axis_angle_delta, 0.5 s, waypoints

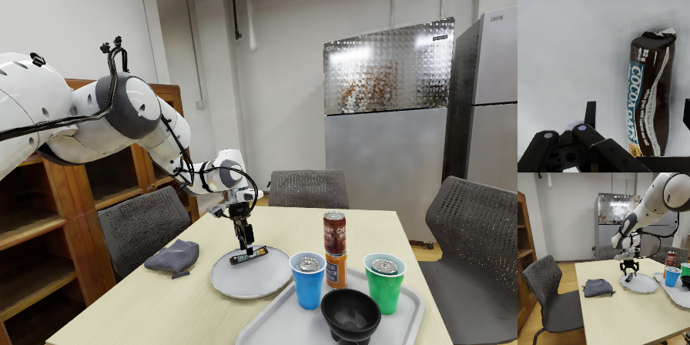R 695 -26 43, -19 -14 -97, 74 62 -24, 72. Camera -12 -339 501, 92 32 -24, 30 -95 -10

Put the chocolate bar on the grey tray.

position: 0.6 0.0 -1.7; rotation: 0.42 -0.77 0.48 1.7; gripper: 7.2
